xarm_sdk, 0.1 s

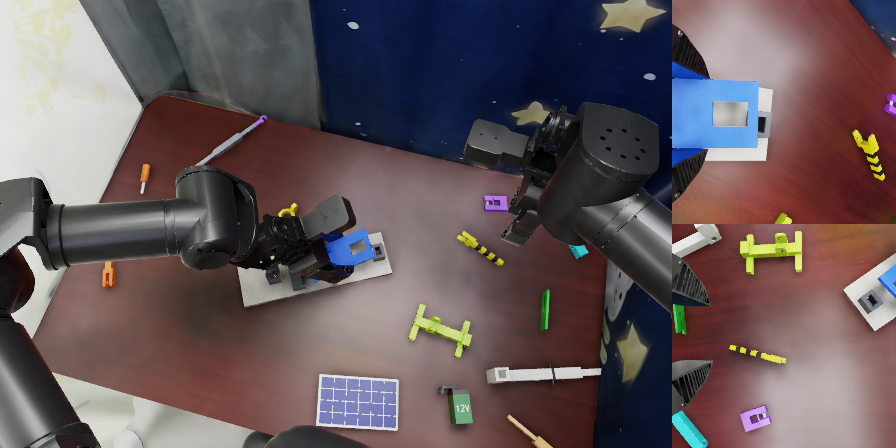R 506 -181 196, -11 3 -99, 99 -11 -11, 45. L 434 80 51, 31 -46 -83, -84 -55 0, 58. Camera 148 14 969, 35 9 -93, 26 -97 0
right.set_servo_cartesian([506.1, -180.7, 195.6, -173.6, -1.1, 83.4])
right.set_gripper_position(404)
left.set_servo_cartesian([434.1, 79.5, 50.7, -179.7, -33.9, -57.0])
left.set_gripper_position(523)

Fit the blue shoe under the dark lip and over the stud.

right.set_servo_cartesian([506.1, -180.7, 195.6, -173.7, -1.1, 83.5])
right.set_gripper_position(407)
left.set_servo_cartesian([430.0, 86.3, 45.2, -179.8, -33.9, -56.9])
left.set_gripper_position(146)
